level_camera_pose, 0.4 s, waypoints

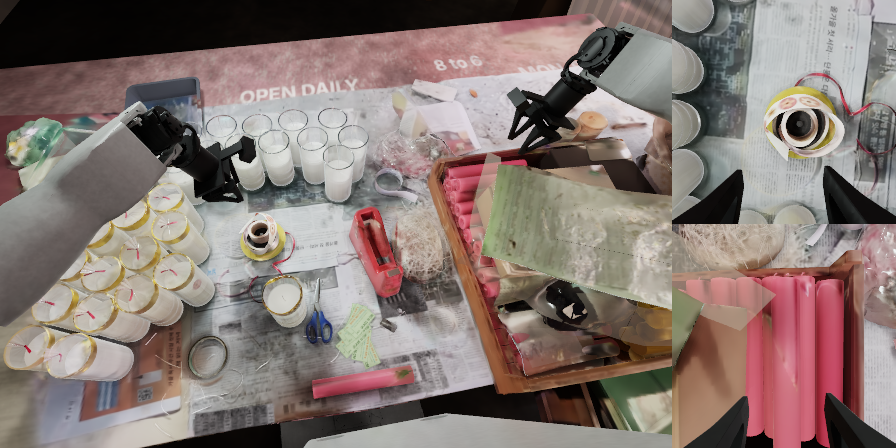R 410 568 514, -34 93 -16, -13 13 98, 47. L -214 593 403, 36 93 10, 25 0 -97, 48. Base. Head -10 62. Camera 802, 0 88 47, 100 0 0
R603642378466593484487513598047 L446648351536593510525500403048 B500500500 E500500

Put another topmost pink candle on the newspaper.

R610643380466593483487513598047 L446648351536593510525500403050
